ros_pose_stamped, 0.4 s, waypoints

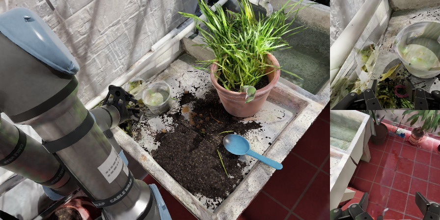R 368 -371 413, 47 -2 -88, -1 -100 2, 88. L 463 502 45, 71 14 -69, -7 -96 -27, 56. Camera 80 -2 753, 45 42 -79, 44 -87 -22
right_pose: {position: {x: 0.3685, y: -0.3713, z: 0.4130}, orientation: {x: 0.970, y: 0.000, z: 0.243, w: 0.011}}
right_gripper: {position: 0.0876}
left_pose: {position: {x: 0.4626, y: 0.5024, z: 0.0445}, orientation: {x: -0.915, y: 0.086, z: -0.378, w: 0.115}}
left_gripper: {position: 0.0559}

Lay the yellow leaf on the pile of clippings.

left_pose: {position: {x: 0.4780, y: 0.5056, z: 0.0248}, orientation: {x: -0.913, y: 0.094, z: -0.382, w: 0.107}}
left_gripper: {position: 0.0564}
